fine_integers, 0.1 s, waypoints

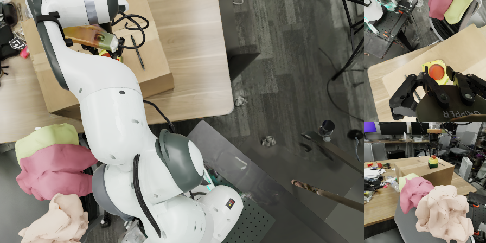R 571 -155 315, -23 38 -90, 86 50 -1, 46. Camera 208 -119 1136, 6 -7 -100, -74 -68 0
57068,-15481,31529,-13593,-23617,-3069,4631

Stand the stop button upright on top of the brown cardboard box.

57143,-15668,32533,-13601,-23635,-3155,6771
